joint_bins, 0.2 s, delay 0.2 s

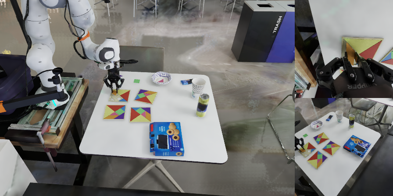R joints 11 9 8 -156 -40 155 146, 342 108 30, 0 -26 -97, 100 2 0, 28. Camera 650 -979 920, -6 76 -65, 100 8 0

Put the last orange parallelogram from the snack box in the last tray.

129 128 127 128 128 128 128 75
